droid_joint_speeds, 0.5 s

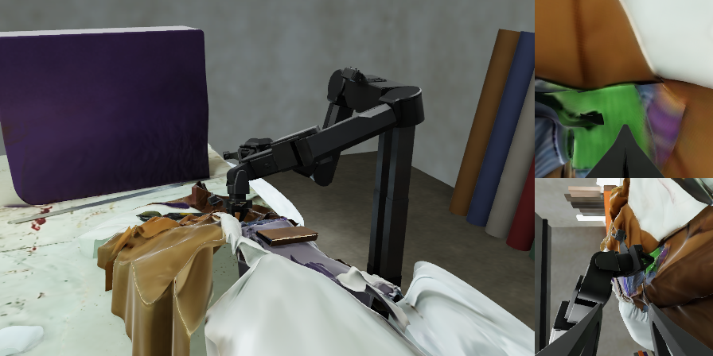R joints -16 0 -9 -102 -78 -31 70, 476 -113 189, 55 82 -14, -8 -11 -99, 44. L joints 75 -6 -109 54 96 62 -62, 575 127 66, 14 35 -93, 16 -93 -33, 0. Camera 1047 1677 831, -33 -88 -34, -94 35 0

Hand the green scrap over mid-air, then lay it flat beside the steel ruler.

[0.00, 0.00, 0.00, 0.00, 0.00, 0.00, 0.00, 0.56, -0.01, 0.00, 0.01, 0.01, 0.00, 0.01, 0.02, 1.00]
